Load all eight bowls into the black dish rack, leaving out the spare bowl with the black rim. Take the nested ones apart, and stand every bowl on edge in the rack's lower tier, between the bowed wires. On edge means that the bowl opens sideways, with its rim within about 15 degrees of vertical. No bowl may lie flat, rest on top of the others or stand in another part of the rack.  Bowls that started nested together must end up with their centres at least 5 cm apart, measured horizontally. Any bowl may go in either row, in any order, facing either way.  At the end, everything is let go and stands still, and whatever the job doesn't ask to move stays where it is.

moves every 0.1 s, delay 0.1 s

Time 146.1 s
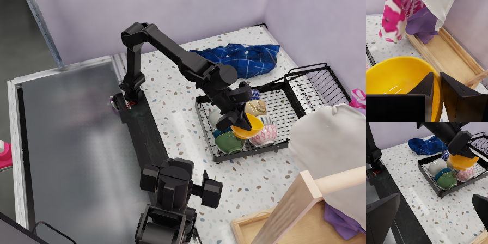C556 R506680335525549583596499471083 L555705380567552447464461415005

L508509553480480518494
L506510554479479518494
L504510554478478518494
L500511553477478518494
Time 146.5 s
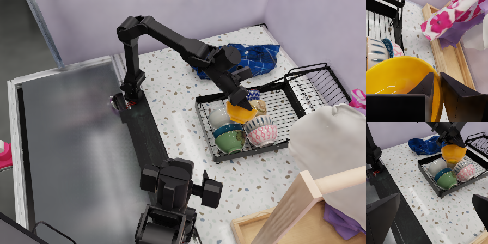C556 R506680335525549583596499471083 L558708401569555453502434425005

L497511551477478517494
L494511549477478517494
L492511547477478516494
L490511544477478515494
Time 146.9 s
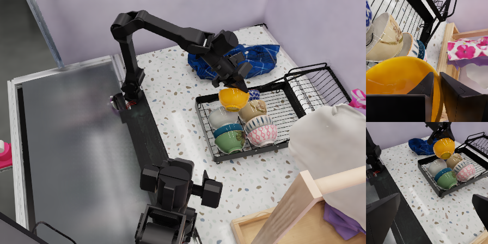C556 R506680335525549583596499471083 L558711421570558458540420455005

L489511541478479513494
L488510538478480513494
L487510534480481512494
L487508530481482510494
